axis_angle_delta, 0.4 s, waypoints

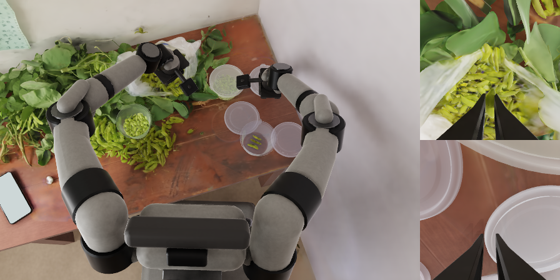R 502 -217 19, 0 0 -100, 100 1 0, 14. L 519 103 92, 8 6 -100, -66 75 -1, 10. Camera -27 -28 1186, 29 0 -96, 3 -100 1

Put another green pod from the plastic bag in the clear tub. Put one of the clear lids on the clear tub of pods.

right position: 0.2 0.5 1.3; rotation: -0.47 0.47 -0.75 0.7; gripper: 0.0
left position: -0.9 -0.8 2.5; rotation: 0.00 0.20 0.98 4.9; gripper: 0.8
